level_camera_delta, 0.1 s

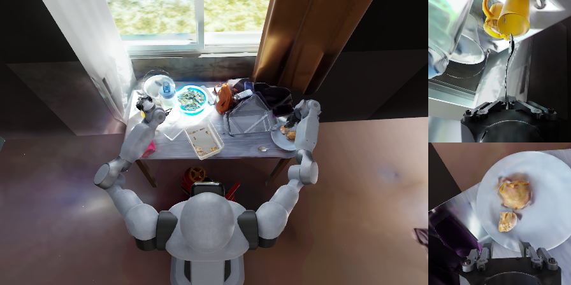R 491 1214 811, -10 95 30, -41 24 -88, 46. L -406 1036 856, -51 46 73, -74 20 -64, 4. Camera 1317, 2 88 48, 100 -2 0

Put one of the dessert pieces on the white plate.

R497492500500500501501 L500500500500500500496
